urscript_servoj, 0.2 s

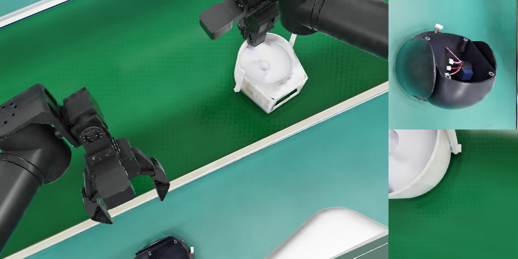R joints -68 -30 86 -54 7 15 68, 554 -254 76, 0 1 -100, 98 18 0, 4. L joints -62 30 -84 -70 6 -47 -99, 299 111 143, -57 0 -82, 0 100 0, 92. Camera 183 50 1055, 23 -11 -97, -42 -91 0
servoj([-1.1879, -0.5166, 1.4935, -0.9499, 0.1183, 0.2553, 1.1953]) # right
rq_move(245) # right
servoj([-1.0835, 0.5184, -1.4742, -1.2214, 0.1000, -0.8283, -1.7304]) # left
rq_move(0) # left

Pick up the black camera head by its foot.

servoj([-1.1874, -0.5222, 1.4927, -0.9649, 0.1213, 0.2627, 1.1961]) # right
rq_move(185) # right
servoj([-1.0364, 0.5357, -1.4837, -1.2443, 0.0246, -0.8198, -1.6581]) # left
